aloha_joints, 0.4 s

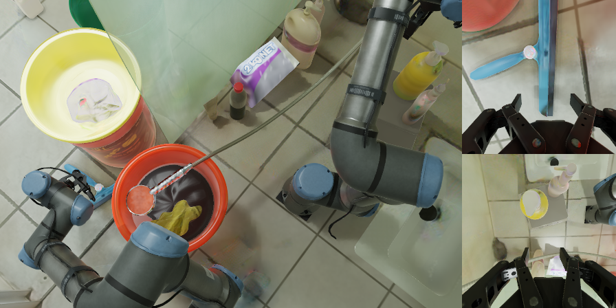R joints -157 -83 -69 -117 90 114, 39 -711 509, 0 0 -100, 3 100 0, 59. L joints -82 -111 -105 -54 90 112, 582 240 69, 0 0 -100, -97 25 0, 88. Camera 9 110 1427, 19 -24 -95, -78 -63 0
[-1.429, -1.941, -1.835, -0.937, 1.565, 1.953, 1.00, -2.734, -1.456, -1.209, -2.042, 1.571, 1.994, 0.68]

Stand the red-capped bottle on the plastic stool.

[-1.429, -1.941, -1.835, -0.937, 1.565, 1.953, 1.00, -2.346, -1.413, -1.458, -1.837, 1.571, 1.998, 0.67]
